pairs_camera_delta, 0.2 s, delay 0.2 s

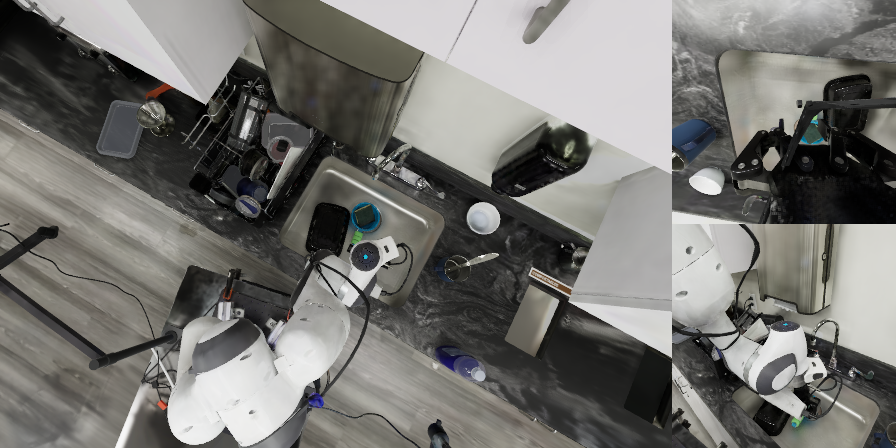R 114 112 1123, 13 10 99, -90 -40 16, 63. Camera 1346, 0 -16 -99

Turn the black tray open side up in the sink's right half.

position x=-57 y=-10 z=+28 rotation rx=-3.3 ry=-7.3 rz=-12.5 grip=+4
